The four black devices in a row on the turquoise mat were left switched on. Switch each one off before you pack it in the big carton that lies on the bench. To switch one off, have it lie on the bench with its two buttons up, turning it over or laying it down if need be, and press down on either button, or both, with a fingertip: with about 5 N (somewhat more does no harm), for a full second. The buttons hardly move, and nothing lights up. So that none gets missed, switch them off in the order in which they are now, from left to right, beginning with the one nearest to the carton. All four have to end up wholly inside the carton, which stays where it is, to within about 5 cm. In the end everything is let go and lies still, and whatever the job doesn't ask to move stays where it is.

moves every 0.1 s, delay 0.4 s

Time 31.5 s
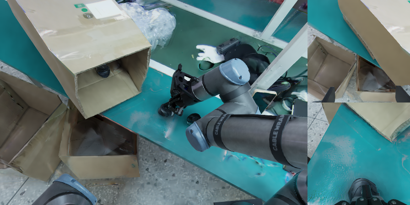C563 R519680338448585508516500599002 L402585317493587548600503508088

R500502500
R500503500
R500503500
R500502500
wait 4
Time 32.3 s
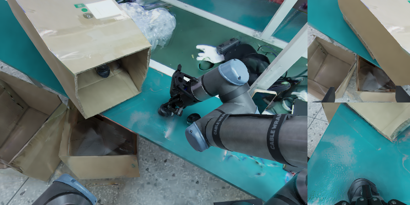C563 R518681338448585508516500599002 L402585317493587548600503508088

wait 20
R501497499
R501494499
R500492498500499500540
R500491498500499500540
R499495499501499500540
R499500499501500500540
R499509499500500500540
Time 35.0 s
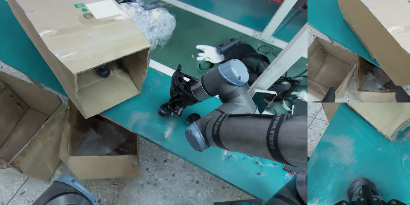C563 R518681338448585508516500599002 L402585317493587548600503508088

R499516499500500500540
R500524498500500500533
R500528498500500500533
R500527497500500500525
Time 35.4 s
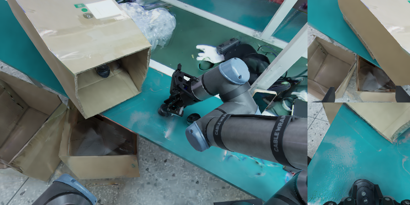C563 R518679338448585508515500599035 L402585317493587548600503508088

R500525498500500500511
R500518498
R500512498
R501506499500500500460
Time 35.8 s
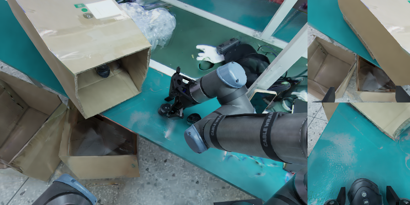C563 R518684338448585508515500599068 L402585317493587548600503508088

R501503499500500500460
R501501499500500500460
hold
R501501499500500500460
